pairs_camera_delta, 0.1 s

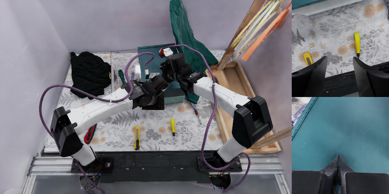R 89 -117 852, -43 -34 84, 85 -48 24, 0. L 46 43 768, 27 4 96, 96 -2 -27, 46. Camera 853, -3 -52 -85

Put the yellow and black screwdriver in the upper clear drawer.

R: position x=+6 y=+25 z=+16 rotation rx=-5.2 ry=+2.1 rz=-1.5 | L: position x=+18 y=+21 z=+13 rotation rx=+5.6 ry=-11.9 rz=-2.9 grip=-1
